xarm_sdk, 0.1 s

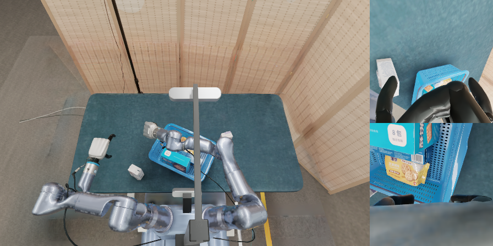R 441 163 194, 8 -39 -92, 30 89 -35, 52, tips -21 90 122, -34 133 136, -34 78 85, -47 79 69, -62 78 62. L 353 406 207, 36 -48 -80, 86 -16 48, 96, tips 27 73 134, 37 155 133, 37 79 83, 48 81 66, 63 81 57. Camera -105 22 1256, 51 0 -86, 2 -100 2
right.set_servo_cartesian([440.9, 162.9, 194.5, -159.1, 10.6, 165.3])
right.set_gripper_position(443)
right.move_thumb(-21.0, 90.1, 122.0)
right.move_index(-34.0, 133.4, 136.2)
right.move_middle(-34.4, 78.0, 85.5)
right.move_ring(-46.5, 79.2, 69.4)
right.move_little(-62.0, 78.4, 62.0)
left.set_servo_cartesian([353.4, 405.8, 206.6, 148.9, 20.9, 67.4])
left.set_gripper_position(824)
left.move_thumb(27.3, 72.8, 134.4)
left.move_index(37.3, 155.4, 132.7)
left.move_middle(37.4, 79.0, 83.2)
left.move_ring(47.7, 81.1, 65.6)
left.move_little(63.1, 81.5, 56.9)

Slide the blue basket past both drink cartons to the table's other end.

right.set_servo_cartesian([433.3, 94.6, 212.7, -158.2, 11.3, 164.5])
right.set_gripper_position(495)
right.move_thumb(-20.6, 90.7, 121.1)
right.move_index(-34.0, 133.2, 136.2)
left.set_servo_cartesian([369.2, 355.9, 217.2, 151.4, 12.7, 58.1])
left.set_gripper_position(771)
left.move_thumb(27.2, 73.7, 134.0)
left.move_index(37.5, 154.3, 133.0)
